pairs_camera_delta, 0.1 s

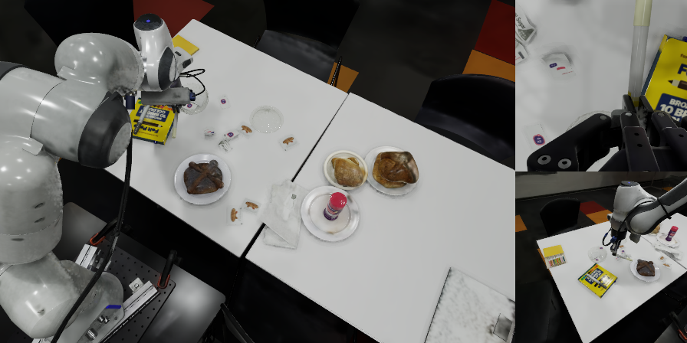R -268 -206 1160, -1 46 89, -100 0 -1, 11. Camera 1072, 1 -45 -89

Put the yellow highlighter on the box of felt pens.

position x=-67 y=-42 z=+40 rotation rx=+0.0 ry=+5.0 rz=+9.4 grip=-11
